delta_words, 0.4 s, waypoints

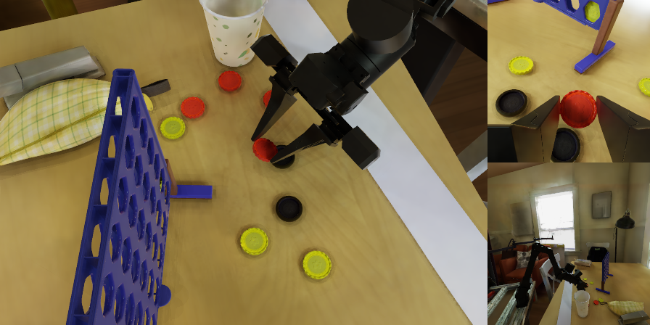R 28 486 271, -71 51 -49, -63 -15 76, 29. Camera 532, 0 89 46, 100 0 0

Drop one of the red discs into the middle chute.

R left 53 up 89 near 90 tipnear 6 ccw 4 tipleft 21 close 4
